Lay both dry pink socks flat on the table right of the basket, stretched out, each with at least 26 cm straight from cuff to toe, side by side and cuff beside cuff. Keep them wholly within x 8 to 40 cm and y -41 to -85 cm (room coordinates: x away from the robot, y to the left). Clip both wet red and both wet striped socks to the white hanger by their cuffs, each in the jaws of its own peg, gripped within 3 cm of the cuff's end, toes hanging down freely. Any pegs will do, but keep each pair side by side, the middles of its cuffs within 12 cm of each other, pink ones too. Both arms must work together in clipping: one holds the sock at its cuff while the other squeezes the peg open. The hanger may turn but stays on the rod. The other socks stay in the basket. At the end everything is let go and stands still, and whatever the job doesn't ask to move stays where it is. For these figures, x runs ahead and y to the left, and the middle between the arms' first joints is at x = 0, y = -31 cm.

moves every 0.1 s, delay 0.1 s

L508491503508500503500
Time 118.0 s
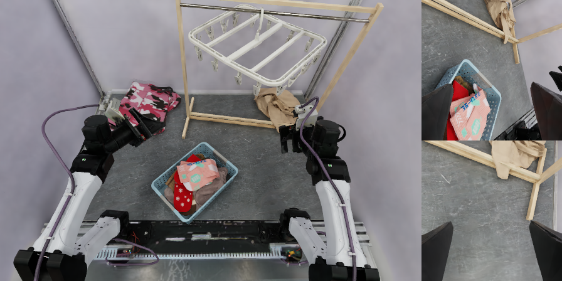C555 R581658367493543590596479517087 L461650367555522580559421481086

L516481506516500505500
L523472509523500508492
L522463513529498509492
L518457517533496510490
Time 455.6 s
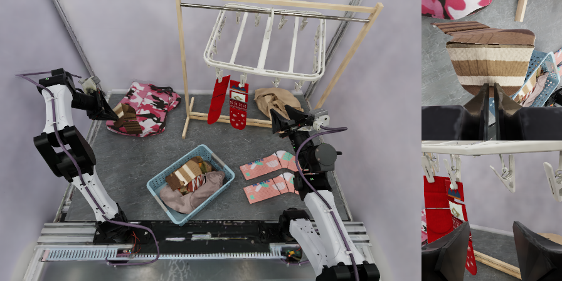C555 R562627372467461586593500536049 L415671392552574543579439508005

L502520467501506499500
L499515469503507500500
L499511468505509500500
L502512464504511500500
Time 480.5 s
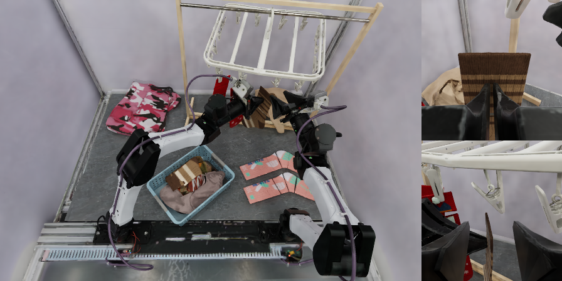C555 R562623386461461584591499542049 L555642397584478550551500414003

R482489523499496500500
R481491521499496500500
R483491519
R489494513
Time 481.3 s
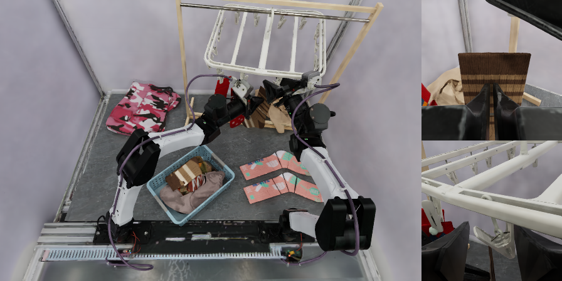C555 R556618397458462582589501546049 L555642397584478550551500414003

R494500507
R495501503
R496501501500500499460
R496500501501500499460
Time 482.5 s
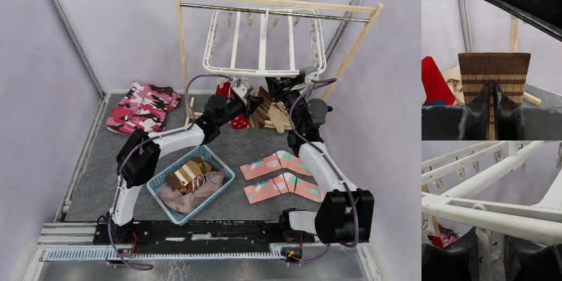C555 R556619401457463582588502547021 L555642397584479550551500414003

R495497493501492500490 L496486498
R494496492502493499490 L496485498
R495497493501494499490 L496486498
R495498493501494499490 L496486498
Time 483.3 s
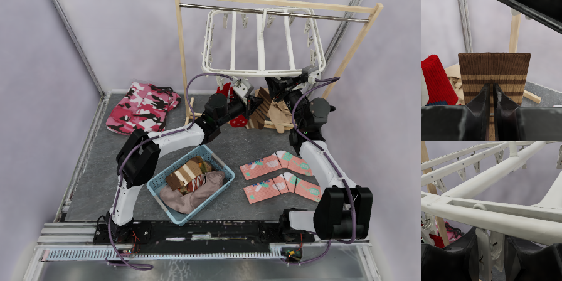C555 R555617399453461579586502552021 L555643397584481550551500414003

R498501498 L496485497
L496487498
L497491499
L499497500
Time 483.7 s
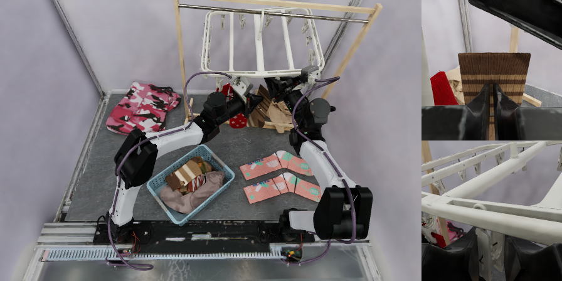C555 R555617399451461578585501553021 L554638396584478550551501414003

R501502500 L501503501
L502505500
L502504500
L502504500
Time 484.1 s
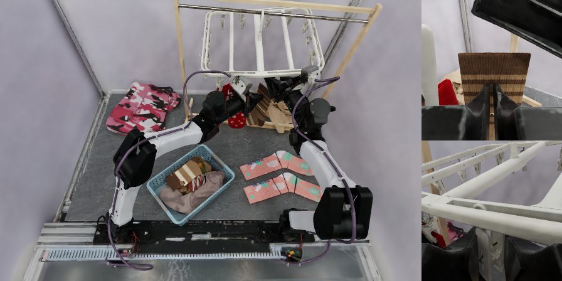C555 R555617399451461578585501553021 L554638396584478550551501414003

L502504500
L502504500
R501502500 L501504500
L502504500
R501502501 L502504500
R501502501 L501504500
R501502501 L501504500
R501502501 L501504500
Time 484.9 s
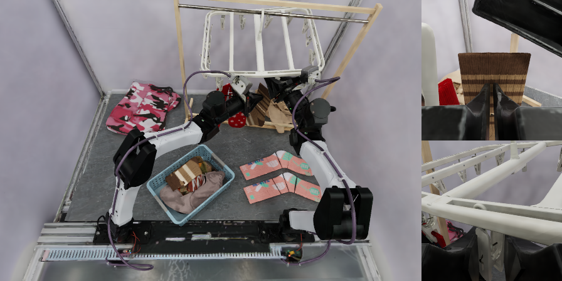C555 R555617399451461578585500553021 L554638396584478550551501414003

R501502501 L501504500
R501501501 L501504500
L501504500
L501504500
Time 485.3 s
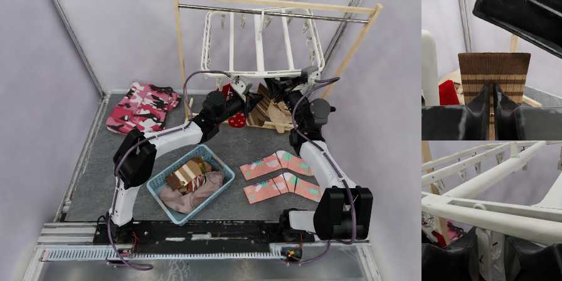C555 R555617399451461578585500553021 L554638396584478550551501414003

L501504500
R501501501499507500490 L501509495500499500500
R502501500499514500490 L501515490500497500500
R503502500499520501490 L500520485500496500500
R506502500499524501490 L499521483499495500500
R511503503498527501490 L498507486501496499500
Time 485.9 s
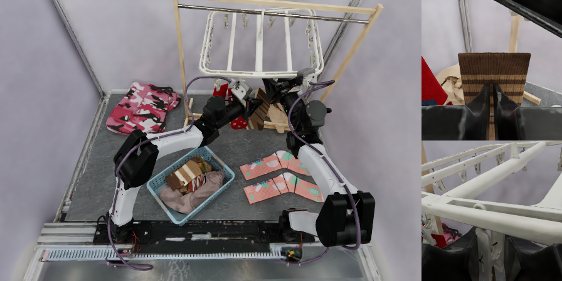C555 R552617396458460582589499545021 L555646393584481551552499415003

R515505506497530501490 L494492493503496498500
R519506507497532501490 L491482498504496497500
R522506507497533502490 L491481499504496497500
R524505506497534502490 L492483499504497498500
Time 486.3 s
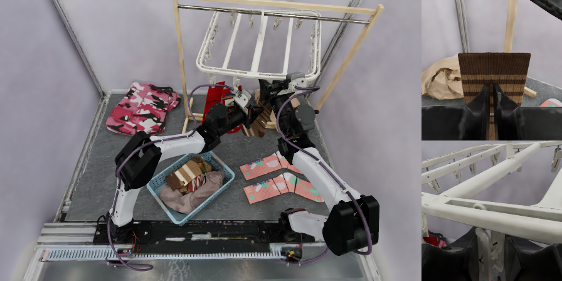C555 R550617396474461588596497527021 L556648391584481552553499415003

R525504504498534503490 L491484499504497498500
R524503505498528503529 L492485499503497498500
R522502505499521503529 L495489498503498499500
R521501506499515503527 L498495499
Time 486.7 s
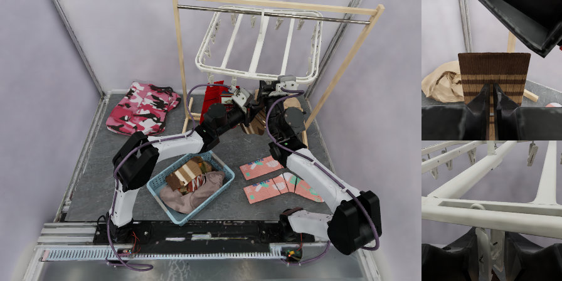C555 R552618396492462592600495507046 L553644391582478553555500416003

R517499505500511504500 L500503501
R513498504501508504500 L501508501
R510497504501507504500 L502508501
R508498503501505504500 L502507501
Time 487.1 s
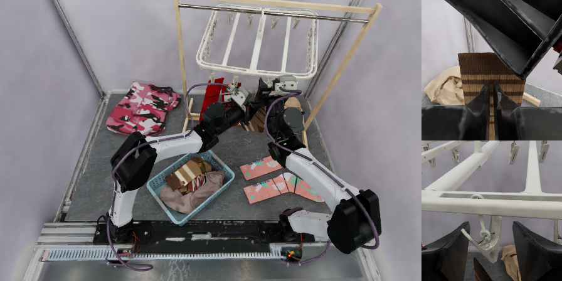C555 R555619396498462593600496500048 L553643391581477554555501417003

R506502492501503503500 L502506501
R503505480 L502506501
R502509470501499501500 L502506501
R502508465501497501500 L502506501
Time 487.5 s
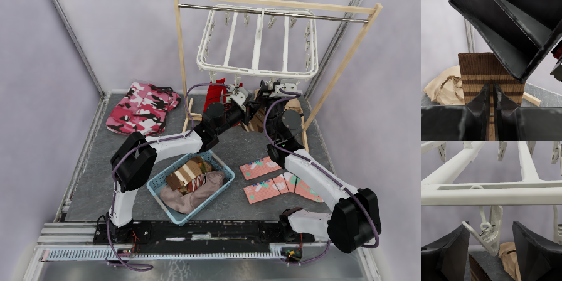C555 R556621395502463593600497497048 L553643391581477554555501417003

R504501474502497501500 L502506501
R505501482501491501500 L502506500
R505506488500484500500 L502506500
R504511492498477499500 L502505500
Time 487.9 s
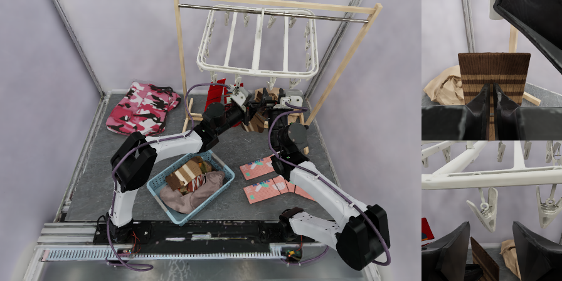C555 R558621386498459591600499502048 L553643391581477554555501417003

R503512493497472499500 L501505501
R494512495496467498500 L501504501
R488516495495464498500 L501503501
R486519495494463498500 L502503500
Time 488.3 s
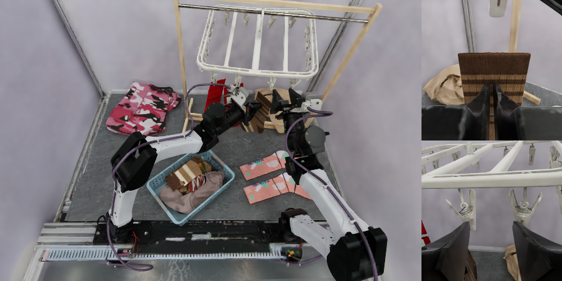C555 R565620385482457588598498519048 L553644391581478554555501417003

R485518493494464499500
R484512492495469500500
R486508489497470500500 L500497499
R489504487498471500500 L500497499
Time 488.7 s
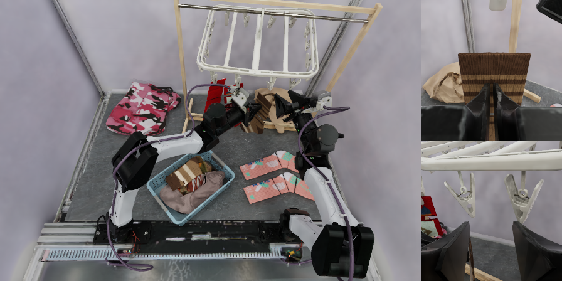C555 R565624385461461583591500542048 L553645391581479554555501417003

R492502488499475500500 L500497499
R493502490499482500500 L499497500
R490499489499487500500 L499497500
R492496490500491500500 L499497500
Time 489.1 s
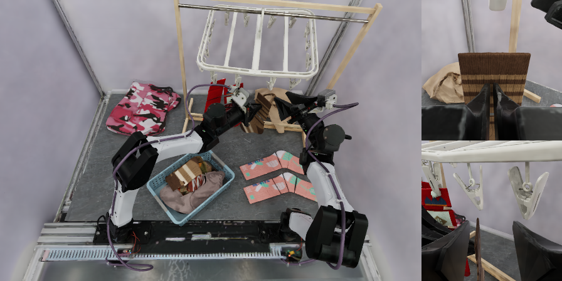C555 R564626384447461575582500557048 L553645391581479554555501417003

R496498493499495501500 L500497499
R498499496498496501500 L500497499
R500500498 L500497500
L499497500
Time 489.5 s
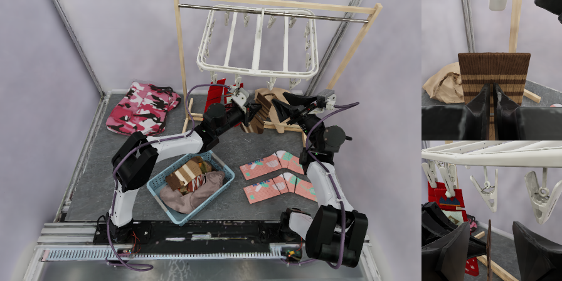C555 R562625382443461573579500562048 L553645391581479554555501417003

L499497500
L500497500
L500498499
L500497500
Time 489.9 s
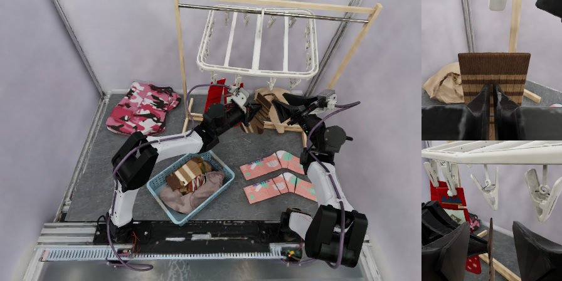C555 R563625382443461573578501562048 L553645391581479554555501417003

L500498500
L500498500
L500498500
L500498500
L500498500
L500498499
L500498500
L500498500
L499498500
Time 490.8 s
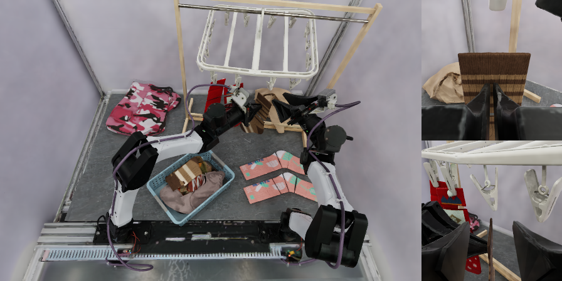C555 R563625382443462573578502562048 L553645391581479554555501417003

L500498500
hold
L500498500
L500498500
L500498500
R498499501 L497495501500499499500
R496498503 L494492502500498499500
R495497503 L493490503
R495498503 L494490502
R493499503 L493488502500497499500
R492500503 L491485502500496499500
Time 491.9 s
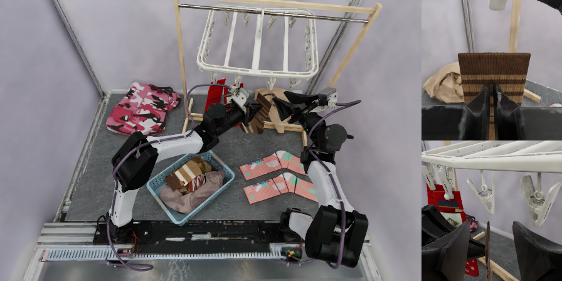C555 R563624383445461574580501561048 L553645391582479554555501417003

R491500503 L489483503500496499500
R491500504 L488480504501495499500
R492502503 L489481503501496499500
R494503503 L490484504501496499500
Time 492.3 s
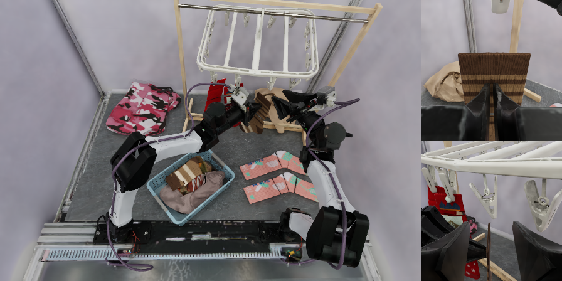C555 R562623383445461573580501561048 L552643392581479555556500417003

R495504503 L491488503501497499500
R495504502 L492491504500497499500
R495504502 L492491504501497499500
R495504502 L492491504501497499500
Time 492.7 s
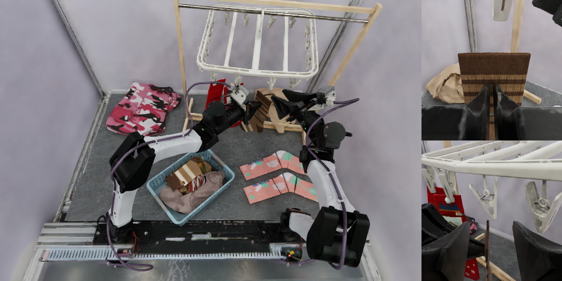C555 R562623383445461574580501560048 L552642392581479555557500418003

R495503502 L492491503501497499500
R497503501 L493492502
L496495501
hold
